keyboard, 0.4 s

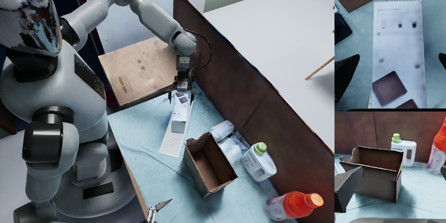R 45 681 52, 77 26 59, 61 1 -79, 98. L 65 844 549, -5 85 -53, -99 1 11, 98. Camera 1005, 0 86 52, 100 0 0

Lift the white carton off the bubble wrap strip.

L> f24 s1 x43
